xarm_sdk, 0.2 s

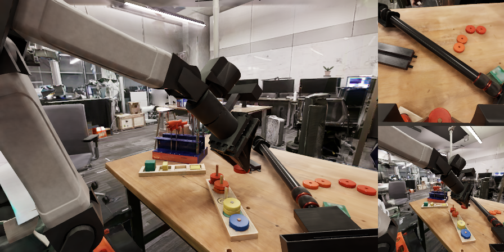R 342 -71 90, 72 -15 -68, -16 -99 5, 32. Camera -11 -314 276, 63 75 -21, 76 -64 -3
arm.set_servo_cartesian([341.9, -71.4, 90.3, 175.5, -47.3, -5.7])
arm.set_gripper_position(371)

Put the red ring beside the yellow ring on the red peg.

arm.set_servo_cartesian([330.2, -31.6, 108.0, 172.7, -46.4, 5.2])
arm.set_gripper_position(0)
